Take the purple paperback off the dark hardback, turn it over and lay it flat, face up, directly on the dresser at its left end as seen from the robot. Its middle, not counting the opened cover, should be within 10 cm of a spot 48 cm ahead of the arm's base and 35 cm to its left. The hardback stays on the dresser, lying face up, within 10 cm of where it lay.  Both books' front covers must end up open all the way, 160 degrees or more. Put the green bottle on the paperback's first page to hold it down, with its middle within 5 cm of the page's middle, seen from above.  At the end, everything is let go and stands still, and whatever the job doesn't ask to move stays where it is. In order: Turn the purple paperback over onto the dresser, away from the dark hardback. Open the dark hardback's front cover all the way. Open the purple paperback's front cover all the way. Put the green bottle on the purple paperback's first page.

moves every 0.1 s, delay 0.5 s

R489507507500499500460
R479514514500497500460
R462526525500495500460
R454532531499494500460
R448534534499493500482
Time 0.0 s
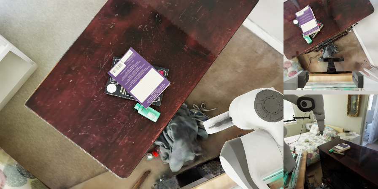C583 R568757264499600502592500539078e615672159

R449534534500493500500
R449532534500493500500
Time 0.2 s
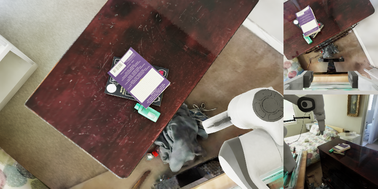C583 R567757264499600502592500540062e615671159

R450534534500493500500
R449534535500493499500
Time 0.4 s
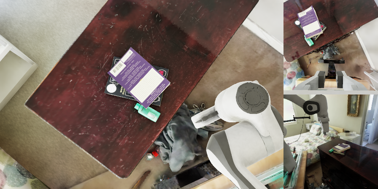C583 R560762269499600502590500544019e611668169

R450534535500494499500
R449533534500494500500
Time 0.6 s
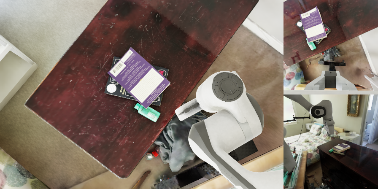C583 R547771277499600502587500549000e601665187

R449533535500493500500
R449534535500493500500
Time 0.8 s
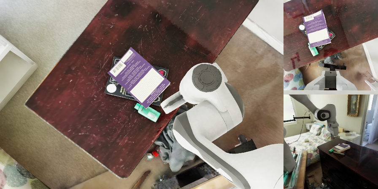C583 R536778284499600502584500554000e593666199

R449534535499493499500
R451532534499493499500
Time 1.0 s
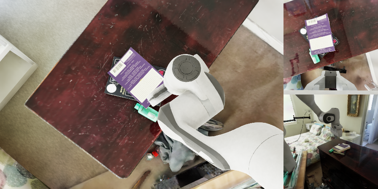C583 R528784289499600502582500557000e587669209

R454531533500494499500
R464523525500495500500
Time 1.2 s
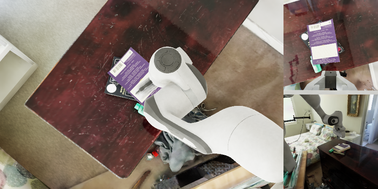C583 R515793298499600502578500562000e578676221

R473517518500496499500
R488506509
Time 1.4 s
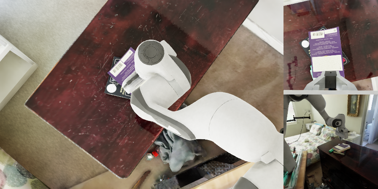C583 R505800304499600502575500566000e571684230

R496501504
hold
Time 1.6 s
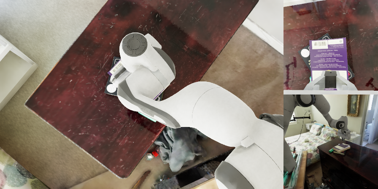C583 R497805309499600501572500569000e566691236

hold
hold
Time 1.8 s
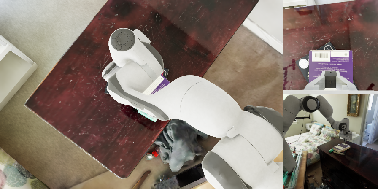C583 R488812316499600501569500572000e560701242

hold
hold
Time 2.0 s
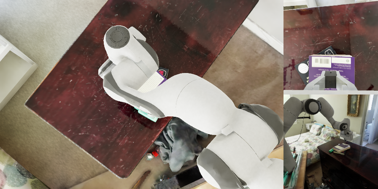C583 R485813317500600501568499573000e558704243

hold
R490507510
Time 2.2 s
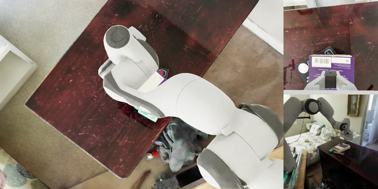C583 R486813317500600501568499573000e558704243

R479514520
R475524524
R478528520
R489529511
R496530504
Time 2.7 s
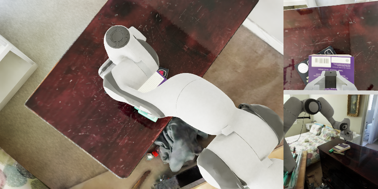C583 R485813318500600501568499573000e558705243

R503524497
R505515496
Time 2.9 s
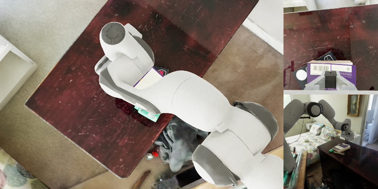C583 R481817322500600501568499573000e555711245

R510504491
R514501487
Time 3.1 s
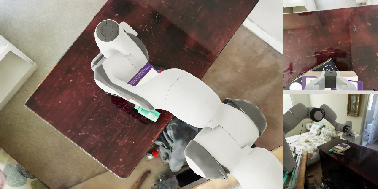C583 R478821325500600501568499573000e553718247

R518499483
R521500481
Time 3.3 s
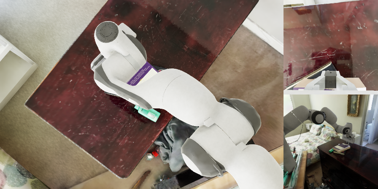C583 R477829325500600501568499573000e551724249

R522501480
R521501480
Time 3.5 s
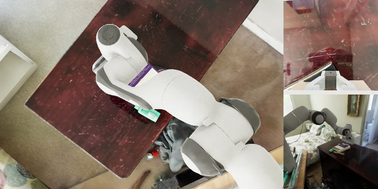C583 R479831324500600501568499573000e552724249

R520501480
R520500481
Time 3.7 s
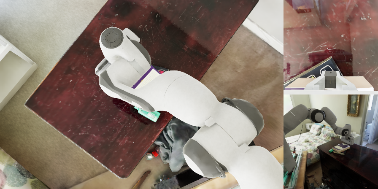C583 R481831322500600501568499573000e552721248

R515500486
R511500490
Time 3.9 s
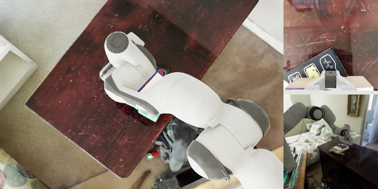C583 R486831317500600501568499573000e554715247

R500493500
R494485506
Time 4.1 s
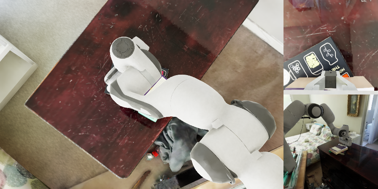C583 R489831314500600501568499573000e556711246

R496468505498502502500
R502458499496503504500
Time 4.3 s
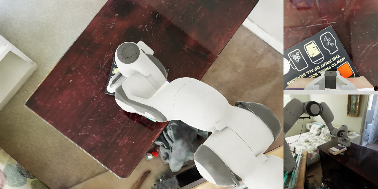C583 R493831310500600501568499573000e557707244

R523457487490508515540
R539464479484513524540
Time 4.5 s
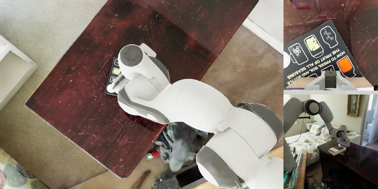C583 R495831308500600501568499573000e558705244

R554479474485516530540
R554486473488517529521
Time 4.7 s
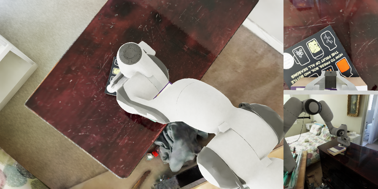C583 R494828310500600502568499573000e558705243

R549492469491517528506
R550492471492517528500
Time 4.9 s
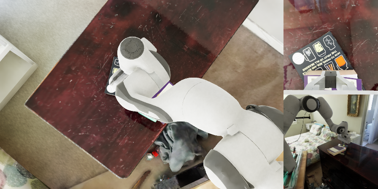C583 R494817309495600497572506569004e564698242

R553495474494519529500
R553499474496520530500
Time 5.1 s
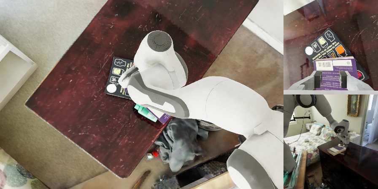C583 R501811306481598489575521562030e572691241

R550503475496521533500
R548506476496521535500
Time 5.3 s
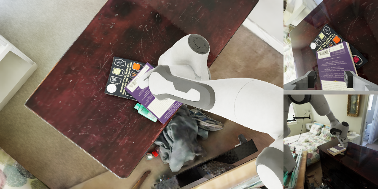C583 R515808299455588484576547546049e589685240

R539514483496521536500
R531521487496520536500
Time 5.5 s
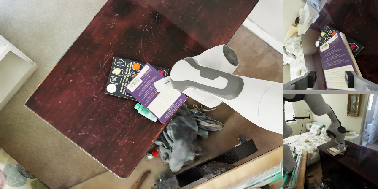C583 R526807293437576486570564532050e600682238

R513526496498514529500
R504527502499510523500
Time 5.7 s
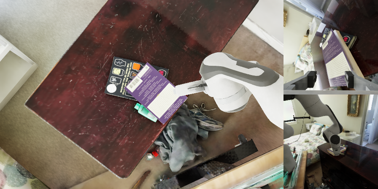C583 R534807289425565492562575523050e609681236

R497514505499504510500
R497503503
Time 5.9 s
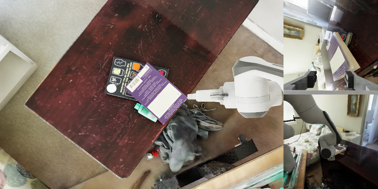C583 R544807284410544503544589511050e622683236

R500496502
R500497503
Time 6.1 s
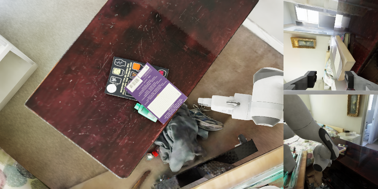C583 R552813280403514519515599501050e640698240

hold
hold
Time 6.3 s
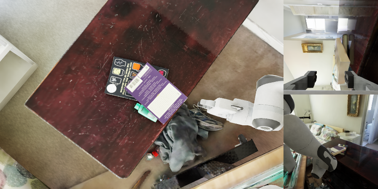C583 R553817280403503524503600500050e648709243

hold
hold
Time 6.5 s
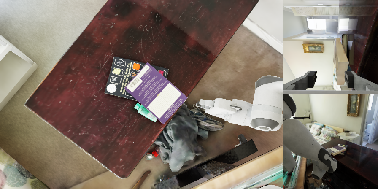C583 R552818281403501525501600500050e648711245

hold
hold
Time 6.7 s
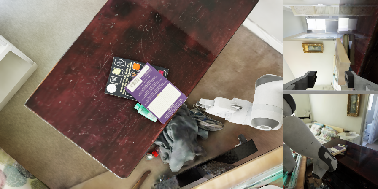C583 R552817281403501524501600500050e648710244

R492512503
R483524505
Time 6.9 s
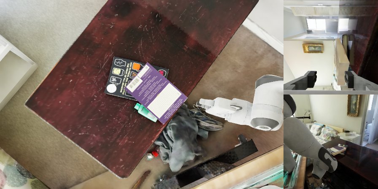C583 R552818281403501525501600500050e648711245

R476527506500499500500
R476520506
R481507507
R481502506
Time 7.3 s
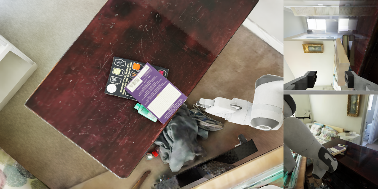C583 R552818281403501525501600500050e648712245

R486501503
R491502502
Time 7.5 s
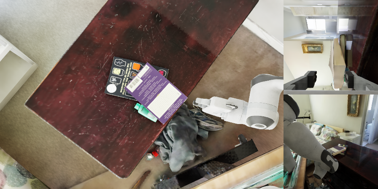C583 R548823282403501525501600500050e647717248

R498502501500500500460
R499501500500500500460
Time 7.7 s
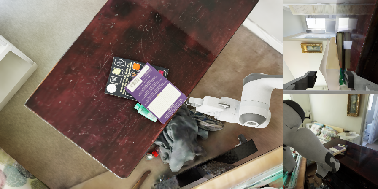C583 R544826283403500524500600500050e646721252

R499501500500500500464
R500500500501500500475
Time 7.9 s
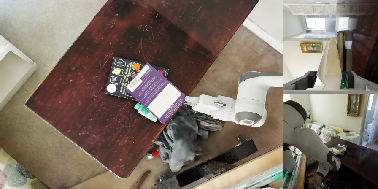C583 R540826284403501524501600500050e643722254

R500500500501500500476
R499500500500500501476
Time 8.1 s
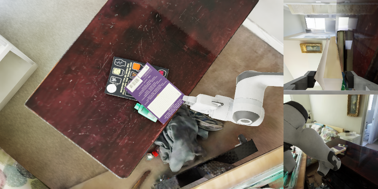C583 R539826285403501524501600500050e643722254

R501487500
R502475500
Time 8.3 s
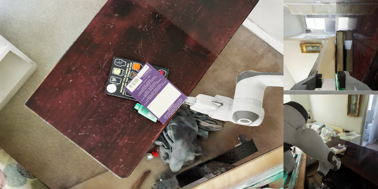C583 R539826285403501524501600500026e643723254

R504466499
R504468498
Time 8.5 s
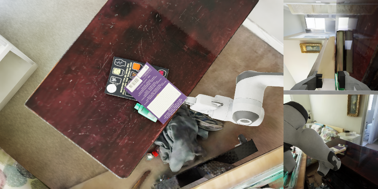C583 R539826285403501524501600500025e643723254

R502483498
R501494499
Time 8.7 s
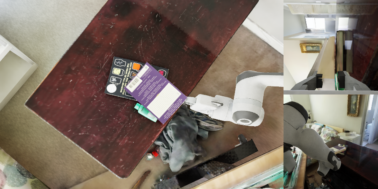C583 R538826285403501524501600500025e643722254

R500500500
hold
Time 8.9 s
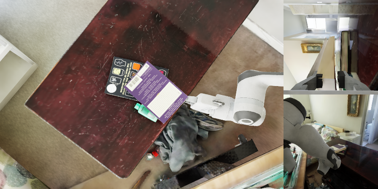C583 R539821285403500524500600500024e643718252

hold
hold
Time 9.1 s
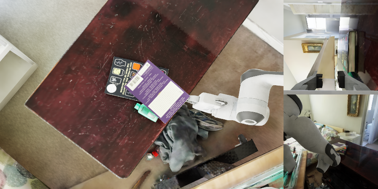C583 R540815285403501524501600500024e642712250

hold
hold
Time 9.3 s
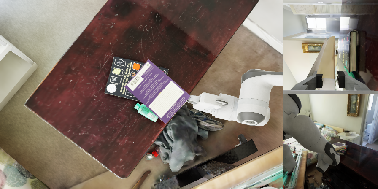C583 R540815284403501524501600500024e642711249

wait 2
R495483495488495502490
R489465489476491504490
R484458483467488503490
R483464481462489502490
R485479481459491501490
R487488483459493500490
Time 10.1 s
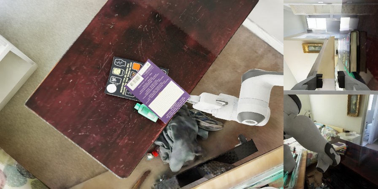C583 R539814284403500524499600497024e642710249

R487492484459493499490
R484491482460493499490
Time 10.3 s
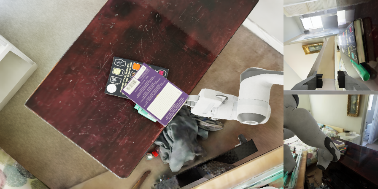C583 R537806282401501516497597476024e639704246

R485493481460493499490
R487495481460493499490
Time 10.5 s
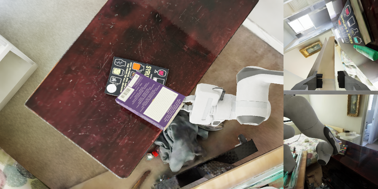C583 R533799277400503508498586448024e634696243

R487497480459495499490
R488499480459496498490
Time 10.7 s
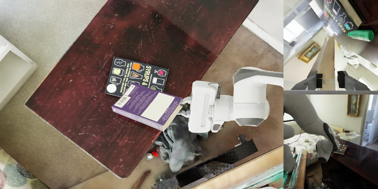C583 R530797274400504502501566424024e631693242

R488503478459498496490
R488505477459499494490
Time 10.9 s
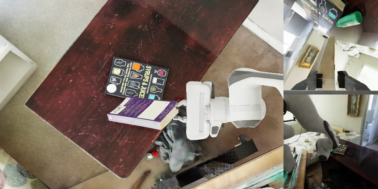C583 R528796271400504497504547412024e629692242

R488508476460499494490
R488509476460499494490
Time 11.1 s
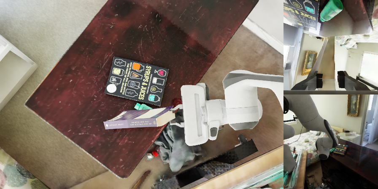C583 R525795267400503491509518402024e627691242

R490511478459499494490
R492512480459499494490
